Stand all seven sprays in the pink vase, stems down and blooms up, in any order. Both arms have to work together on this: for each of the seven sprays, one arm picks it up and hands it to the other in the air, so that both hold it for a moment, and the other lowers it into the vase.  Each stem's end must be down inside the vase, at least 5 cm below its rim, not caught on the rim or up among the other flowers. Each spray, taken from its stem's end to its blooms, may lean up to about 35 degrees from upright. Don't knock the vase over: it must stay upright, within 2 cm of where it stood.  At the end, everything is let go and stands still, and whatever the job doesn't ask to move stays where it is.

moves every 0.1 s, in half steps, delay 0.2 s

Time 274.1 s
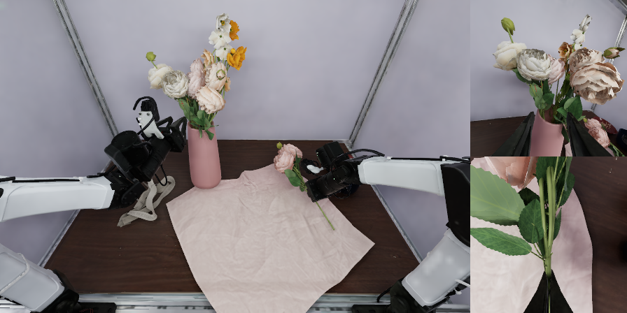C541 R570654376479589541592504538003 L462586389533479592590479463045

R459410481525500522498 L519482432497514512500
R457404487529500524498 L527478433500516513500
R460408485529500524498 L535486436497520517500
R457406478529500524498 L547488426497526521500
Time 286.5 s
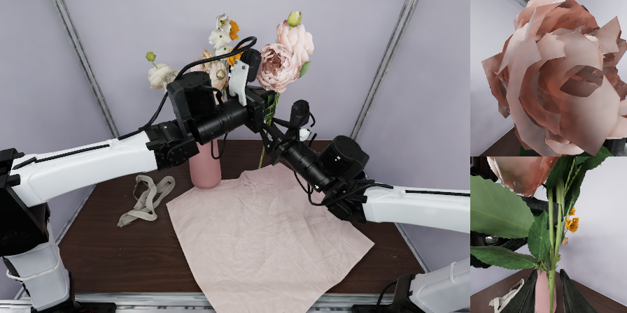C541 R519573367436468570574500567033 L525554362584484552553502415003

R525504488493502494500 L499506503
R550504475487506491500 L490500502497498499498
R573506462481508487500 L481492502499496498498
R582520458476510482500 L457474502501492497498
R581540465472512478500 L435456501504488494498
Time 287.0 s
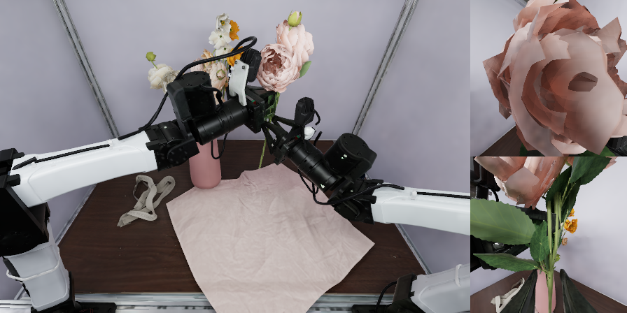C541 R522570364436469571574500567033 L525554362584484552553502415003

R554560484471510476500 L428452500504488494498
R541578493469510475500 L411436503507484490498
R535582495466510474500 L404432506508482490498
R544576491467510476500 L400438508507478492498
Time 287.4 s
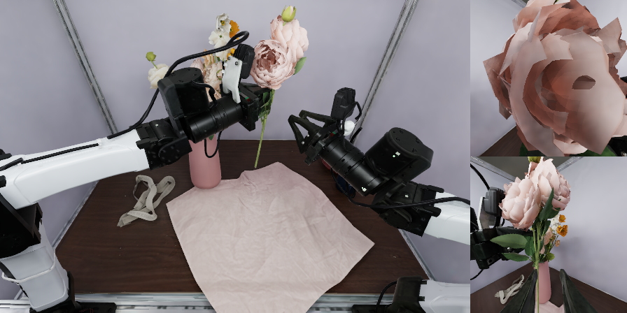C541 R535563356438472574577500564033 L520551361583483553554502416002

R539560493474508481500 L424462511505482496498
R542548490477508484500 L422464511505480496498
R542544490477510484500 L421470514503480497498
R549542487475510485500 L409470517503478497498
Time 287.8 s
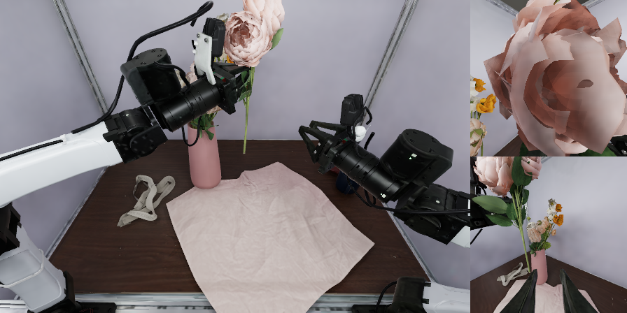C541 R541568353439485577578500562033 L509540361579476556558502419002

R543528487482510489500 L423474515503480497498
R537518490485508491500 L416470514505480496498
R529520496485508491500 L413472516506480495498
R529520496485508491500 L403476522506478495498
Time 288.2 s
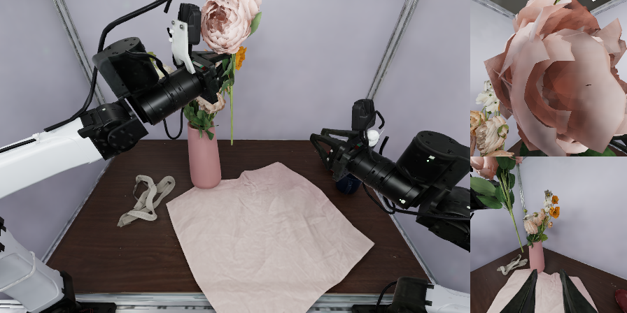C541 R548571349440493580580499560033 L500534362575473561563503423002

R522522499486506493500 L421484520505480496498
R516520501489506496500 L419480515506482493498
R511516504493504499500 L419482515506482493498
R507512506494504501500 L404484522506478493498
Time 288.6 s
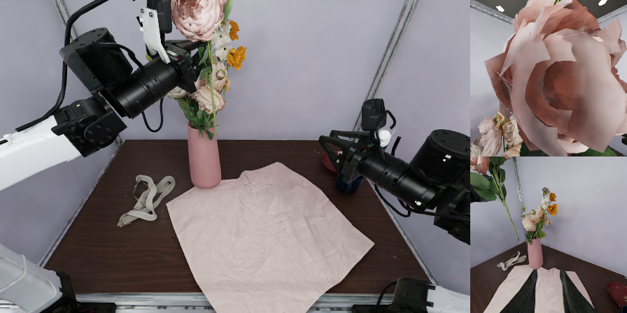C541 R551571348441498581581499559033 L489530365569469565569503428002

R505510506496504500500 L420482517507482492499
R504508505 L422480522508482490499
R504508505 L422482531508482490498
R504508505 L415488545508478490499
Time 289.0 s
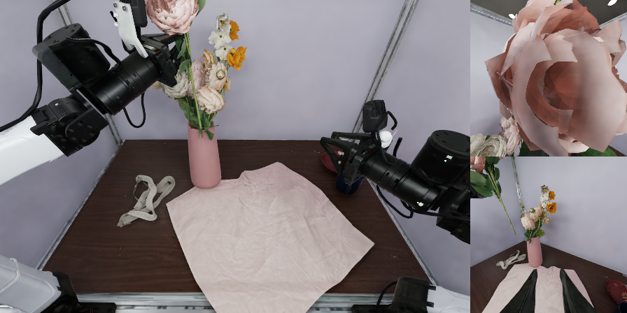C541 R552572347442499581581499558033 L477527368562466570575503434002

R504506505 L437500564507478490499
R504506505 L463504568506482489499
R504506505 L487510568504486489499
R504506505 L498516563501490493499
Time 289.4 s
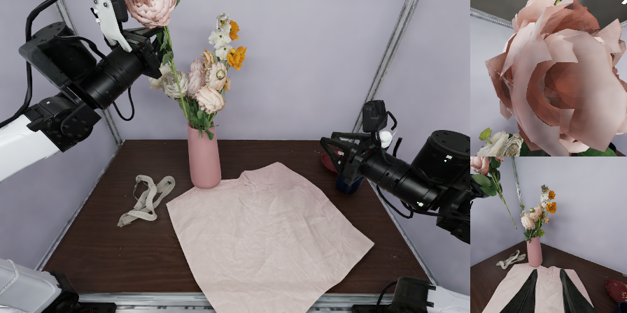C541 R552572347442499581581499558033 L467526375553462576582503443002

R504506505 L498510554501490493499
R504506505 L491490537504490489499
R504506505 L486476526508490488499
R503504503 L485476525508490488499
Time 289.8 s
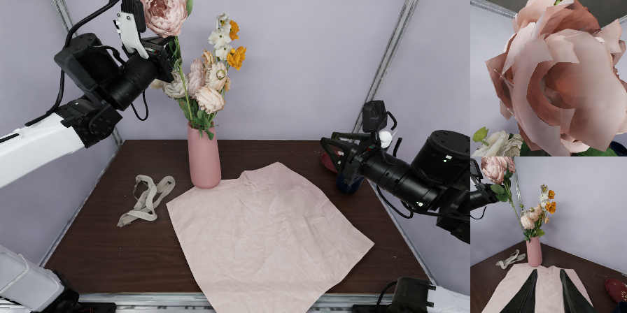C541 R552572347442500582582499558033 L469532385551464578584503446002

R503506503 L484484523504490489499
R503504503 L482488524504490489499
R503504503 L482488524502490490499
R503504503 L482488524504492489499
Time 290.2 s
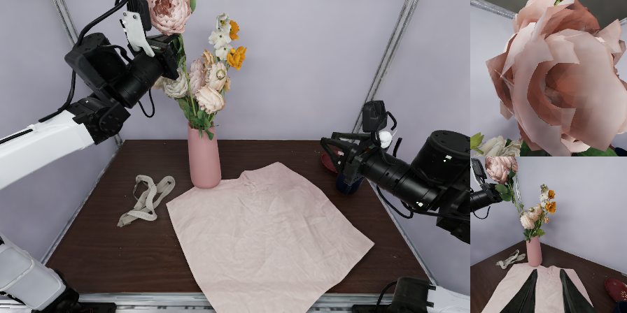C541 R552572347442500582582499558033 L471532389550463578585502447002

R503504503 L484486523503492492499
R503504503 L481486517503492492499
R503504503 L481484511503492492499
R503504503 L479484507503492492499
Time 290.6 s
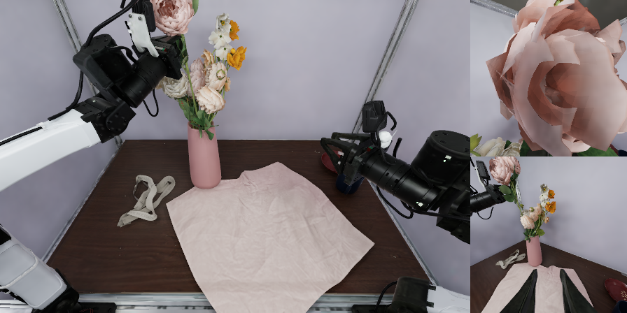C541 R552572347442500582582499558033 L471532391549462579586502448002

R502504504 L479484507503494492499
R502504504 L480484505503494492499
R501504502 L480486505503494492499
L481486506503494492499
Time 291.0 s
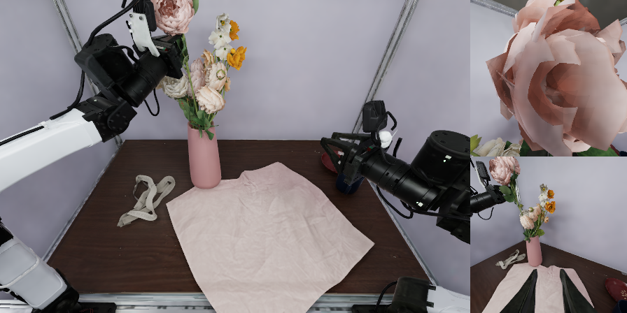C541 R552572348442500582582500558033 L471532392548462579586502449002

L481486506503494492499
L481486506503494492499
L481488506503494492499
L481486506503494492499
L483488506503494492499
L485490505501496493499
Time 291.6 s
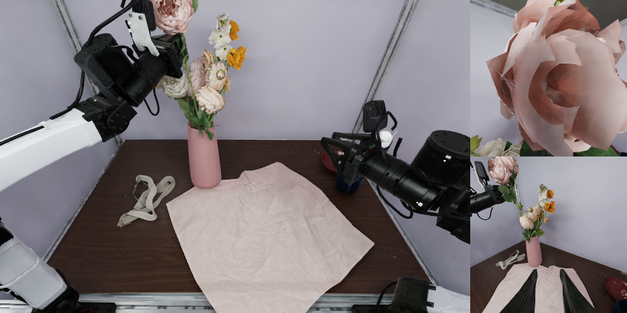C541 R553572348443500582582500557033 L471532392548462579586502449002

L486492504502496495499
L486492504502496495499
L486492504502496495499
L487494506500496496499
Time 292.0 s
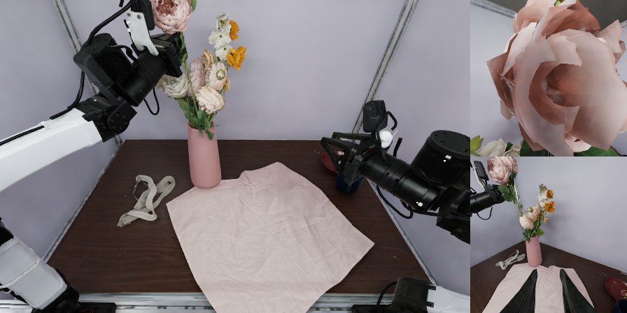C541 R553572348443500582582500557033 L471531392547461579586501450002

L487494506
L487494506
L487494506
L487494506
L487496506
L489496505
L495500502
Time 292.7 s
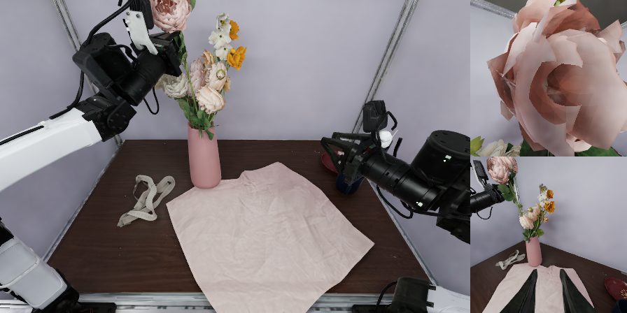C541 R553572348443500582582500557033 L470531392546460579587501450002

L496498502
hold
hold
L495510504
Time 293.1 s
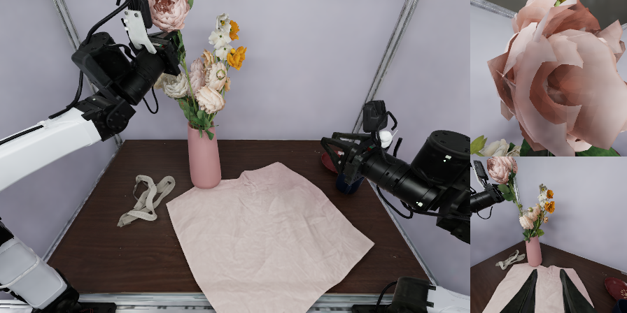C541 R553572348443500582582500557033 L469530393545460580587500451002

L493524508
L491550513500498500499
L492578517498496501499
L500598515
L502594505504498500499
L500564496508500499499
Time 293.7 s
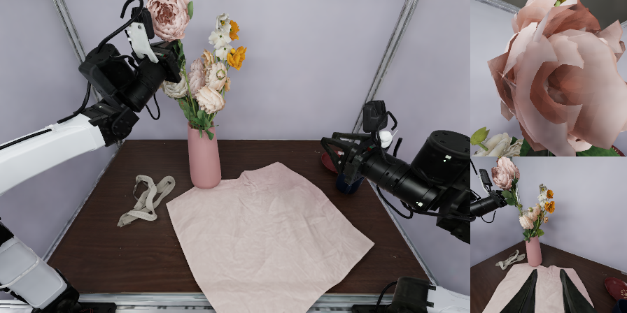C541 R553572348443500582582500557033 L468538396544462581588500453002

L502560495512500497499
L505564496513500499499
L505564498511500499499
L512582503508500503499
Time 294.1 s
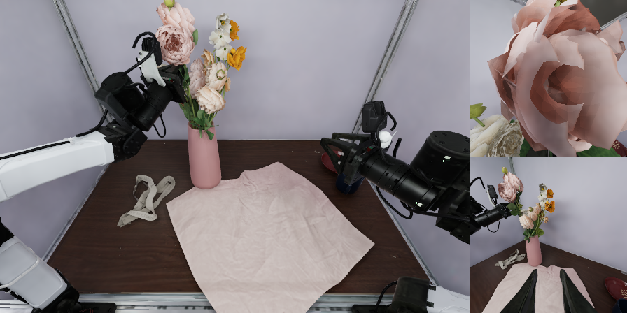C541 R553573348443500582582500557033 L469550396544461581588500453002

L513586505509500505499
L509572500511500504499
L512578503511500504499
L512578503511500504499
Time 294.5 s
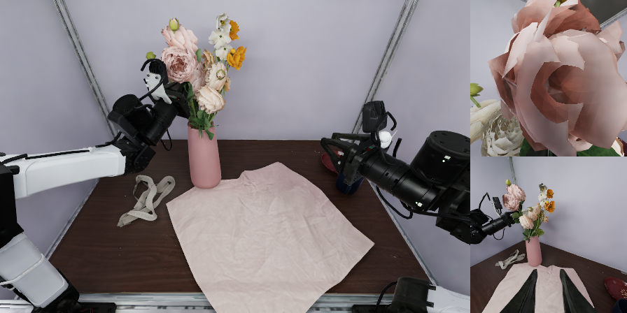C541 R553573348443500582582500557033 L470562398543460581588500453002

L511566499510500502499
L512574501508500503499
L509570500508502503499
L508560499508502503499
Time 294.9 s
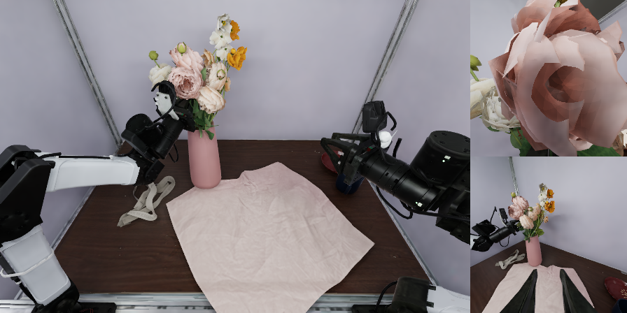C541 R553573348443500582582500557033 L472574401543459580589502454002

L510558498506502504499
L507550497506502504499
L506542493506502504499
L506542493504502505499
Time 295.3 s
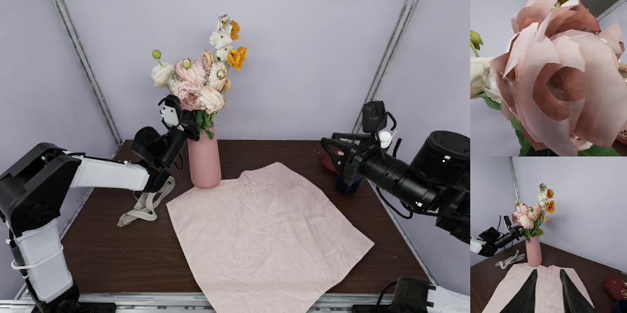C541 R553573348443500582582500557033 L473582403542457580589502454002

L507538492502502505499
L507530492501504506499
L507530492501504506499
L507534492499504507499
